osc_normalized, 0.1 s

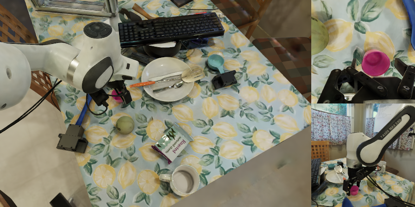R 661 186 20, 0 1 -100, 16 99 1, 83. Camera 462 -176 717, 34 29 -89, 66 -75 0

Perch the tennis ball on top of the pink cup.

[0.000, 0.000, 0.000, 0.000, 0.000, 0.000, -1.00]
